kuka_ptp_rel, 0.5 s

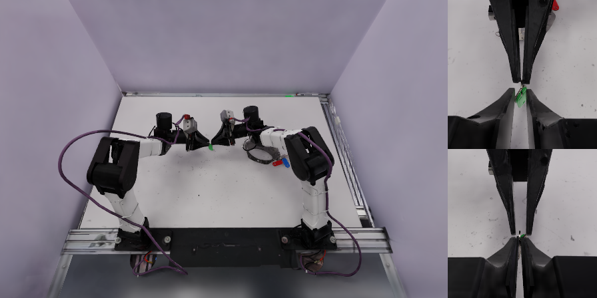R joints 26 123 76 22 -69 -22, 377 49 114, -12 98 -15, 99 12 -2, 2. L joints -11 109 55 24 70 27, 375 79 111, 12 -98 -18, -99 -12 1, 15. Camera -110 11 854, 52 -1 -86, -1 -100 0

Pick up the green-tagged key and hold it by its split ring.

R: PTP_REL {A1 0.00, A2 0.05, A3 0.00, A4 -0.01, A5 0.02, A6 -0.06}
R: GRIP(0.0)
L: PTP_REL {A1 0.01, A2 -0.17, A3 -0.78, A4 0.95, A5 -0.13, A6 -0.09}
L: GRIP(0.0)
